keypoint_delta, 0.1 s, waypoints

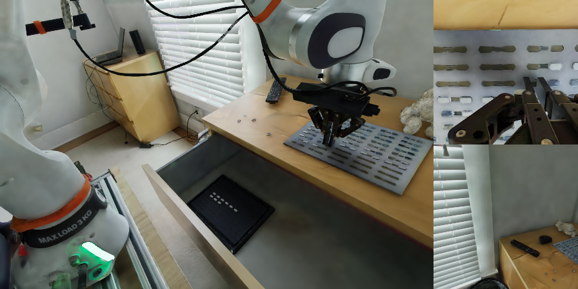R 244 383 456, -1 100 -1, -65 0 76, 12. Camera 407, -10 60 79, 99 16 0

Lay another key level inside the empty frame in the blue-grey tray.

R500500499506501498497501508
